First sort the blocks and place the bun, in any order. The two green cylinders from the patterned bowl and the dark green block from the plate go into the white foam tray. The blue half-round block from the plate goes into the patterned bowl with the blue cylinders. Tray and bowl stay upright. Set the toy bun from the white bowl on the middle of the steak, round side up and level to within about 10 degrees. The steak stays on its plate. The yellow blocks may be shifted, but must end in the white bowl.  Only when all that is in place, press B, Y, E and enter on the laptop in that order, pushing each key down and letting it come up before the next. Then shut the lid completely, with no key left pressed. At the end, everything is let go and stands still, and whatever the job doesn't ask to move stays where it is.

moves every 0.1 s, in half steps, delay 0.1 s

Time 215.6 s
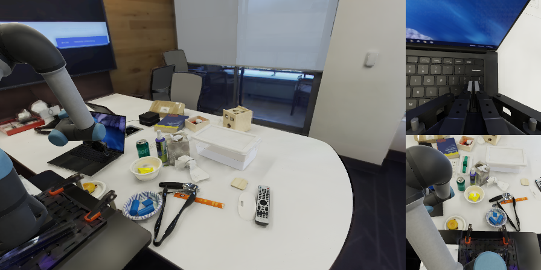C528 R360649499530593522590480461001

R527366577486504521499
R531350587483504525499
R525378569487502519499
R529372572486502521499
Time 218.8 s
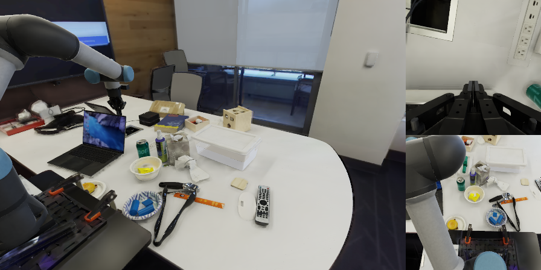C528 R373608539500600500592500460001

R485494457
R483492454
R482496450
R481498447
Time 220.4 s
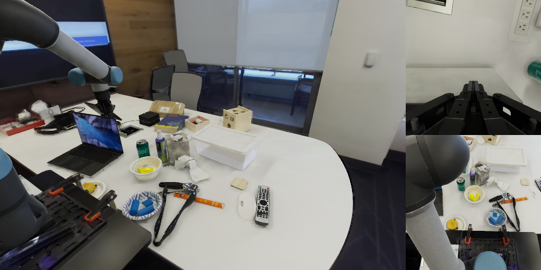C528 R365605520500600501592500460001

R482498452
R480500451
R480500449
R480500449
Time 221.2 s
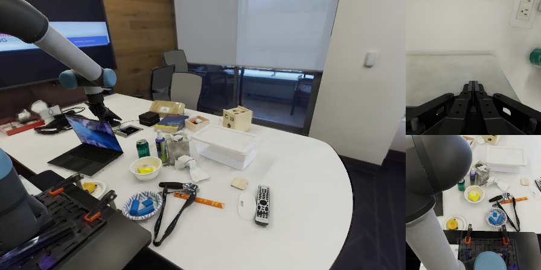C528 R361606510500600500592500460001

R483508454
R481510454
R482510452
R482510452
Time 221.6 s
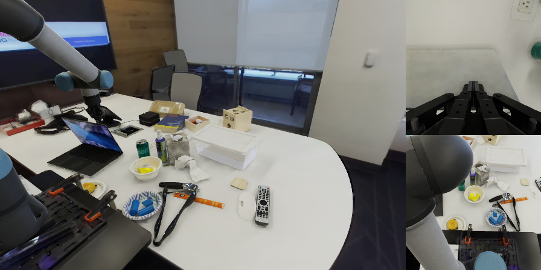C528 R358607505500600501592500460001

R484508459
R484512460
R485514461
R484516460
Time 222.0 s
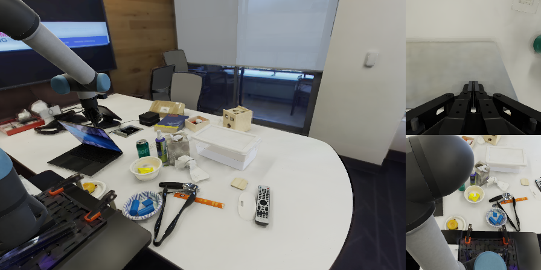C528 R356609500500600500592500460001

R484518459
R485520457
R485520457
R483522456
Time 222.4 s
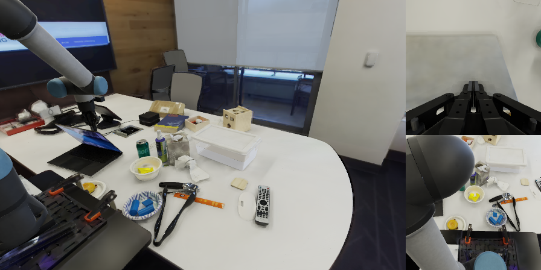C528 R354612495500600501592500460001

R485518463
R487520463
R486522465
R486524465
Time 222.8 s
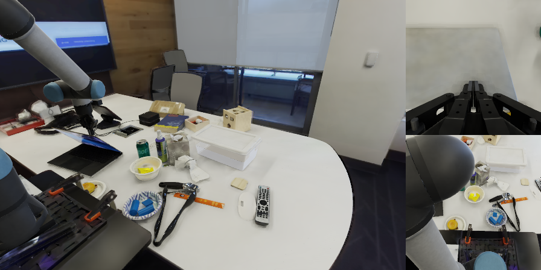C528 R352615491500600500592500460001

R486526465
R487528463
R487530463
R487532463
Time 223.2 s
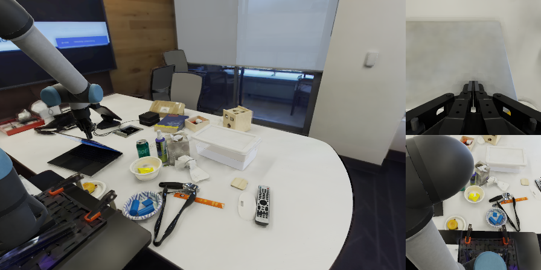C528 R351618487500600501592500460001

R488530466
R490532468
R489534470
R489538470
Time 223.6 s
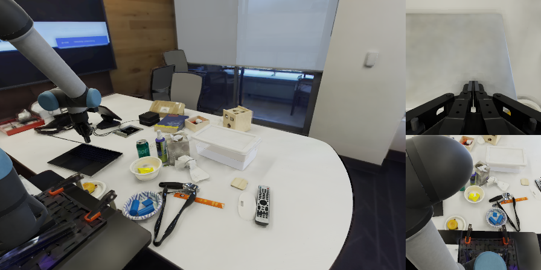C528 R349621484500600501592500460001

R489540470
R489542470
R491542471
R491542471
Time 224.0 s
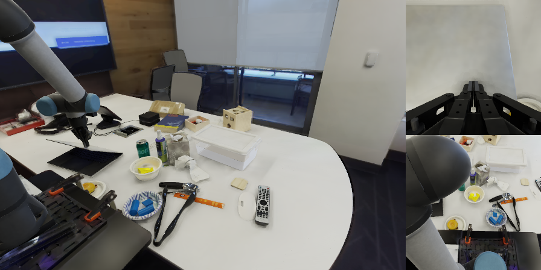C528 R348626481500600501592500460001

R493536473
R492538475
R493540478
R493542478
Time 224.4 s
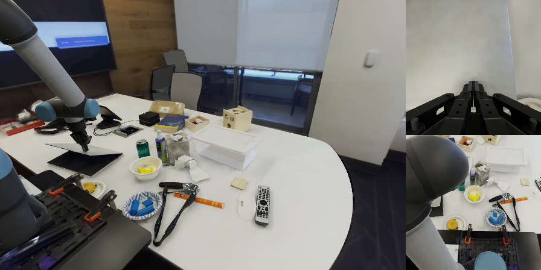C528 R346630478500600501592500460001

R493546478
R495546478
R495546480
R495544480
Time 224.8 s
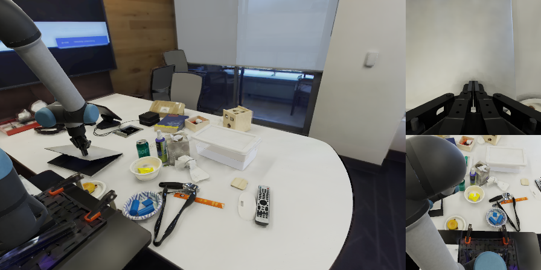C528 R345636476500600501592500460001

R496544482
R496542484
R497538487
R499536489
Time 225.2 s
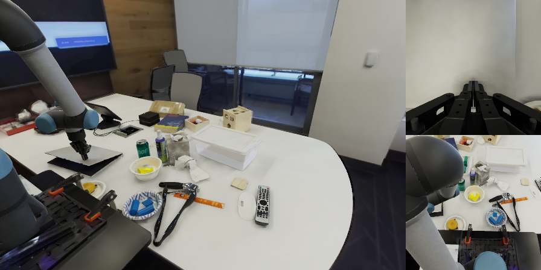C528 R345641474500600501592500460001

R499532489
R498528491
R500526492
R500524492
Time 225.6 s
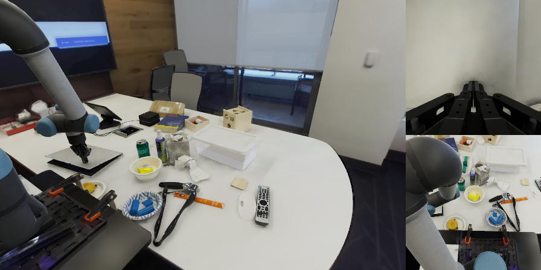C528 R344645473500600501592500460001

R500522492
R500518494
R500516494
R502514494
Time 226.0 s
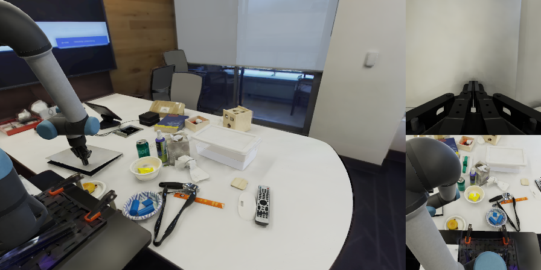C528 R344647473500600501592500460001

R502514494
R502514494
R502512494
R501512496
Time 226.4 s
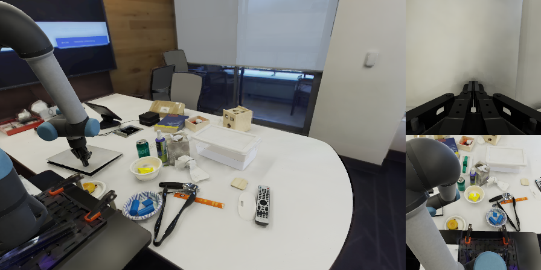C528 R344649473500600501592500460001

R501510496
R501510496
R501508496
R501508496
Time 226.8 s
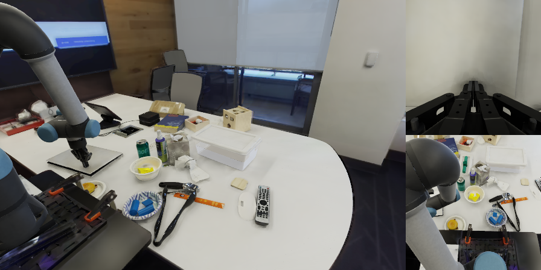C528 R344650472500600501592500460001

R501508498
R501508498
R501508498
R502508499
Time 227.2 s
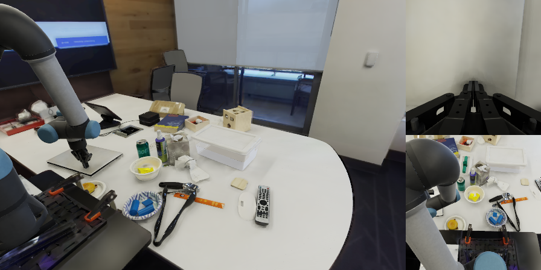C528 R344651472500600501592500460001

R502508499
R502506499
R502504499
hold
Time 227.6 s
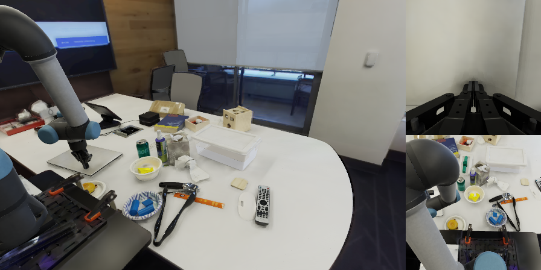C528 R344652472500600501592500460001

hold
hold
hold
hold
R502502499
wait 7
R502488501498500499540
R501476502498500499540
R503454505498500499540
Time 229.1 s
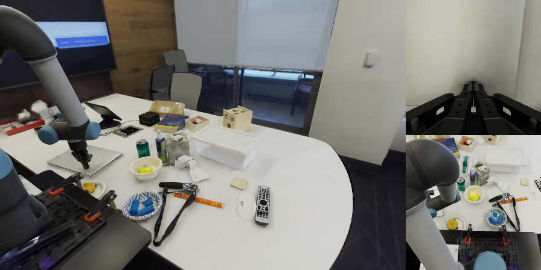C528 R344652472500600500592500460001

R503432511500500500540
R506406516500500500540
R506386518502500501540
R507366520502500501540
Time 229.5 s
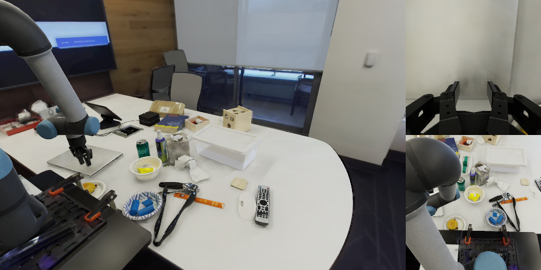C528 R344646472500600499592500460041

R508350523502500501540
R508338523502500501534
R508330523500500500520
R506368518500500500506
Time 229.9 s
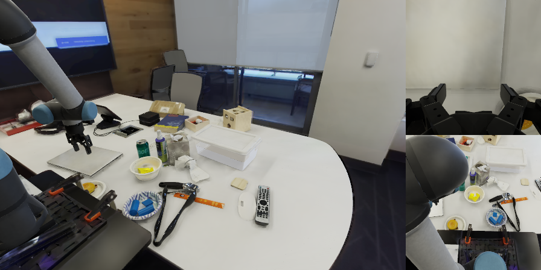C528 R346629474500600500592500460080

R505406514
R502444509
R502468507
R500482506
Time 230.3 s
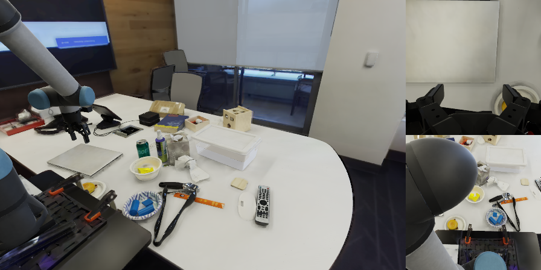C528 R346617476500600499592499460085

R500488506
R501492504
R499494504
hold
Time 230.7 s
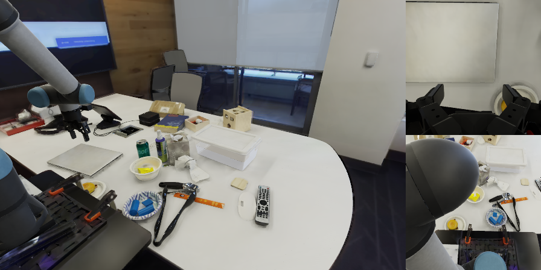C528 R346615476500600499592499460085

hold
hold
hold
hold
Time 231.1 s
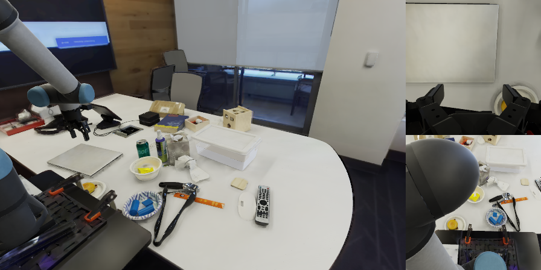C528 R346615477500600500592500460085

hold
hold
hold
hold
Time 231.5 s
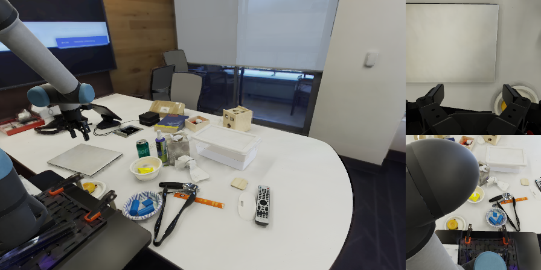C528 R346615477500600500592500460085

hold
hold
hold
hold
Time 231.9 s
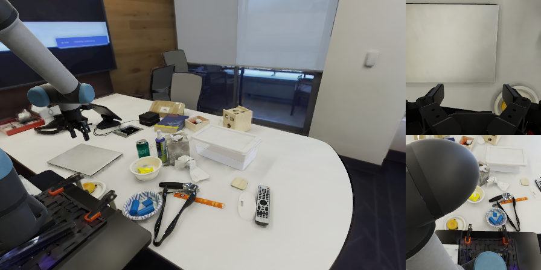C528 R346615477500600500592500460085

hold
hold
hold
hold
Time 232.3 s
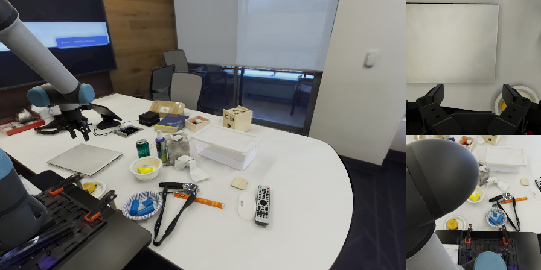C528 R346615477500600500592500460085

done
